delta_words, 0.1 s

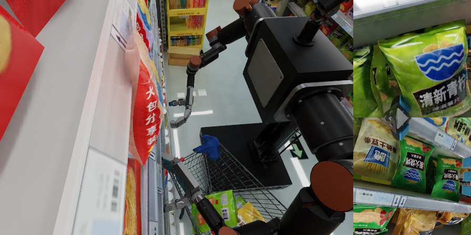R -37 963 727, -100 9 1, 4 33 94, 138, tips -101 -35 149, -161 -197 129, -134 -217 126, -104 -234 125. L -77 733 161, -89 8 -45, -45 -27 85, 117, tips -102 39 147, -144 185 138, -110 194 139, -76 202 139. Camera 583, 0 83 57, 100 0 0

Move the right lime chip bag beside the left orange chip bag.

R right 0 tipaway 0 open 2t500499500i500501500m500501500r500501500 L right 7 up 1 away 10 cw 2 tipright 2 close 19i500500500m500500500r500501500
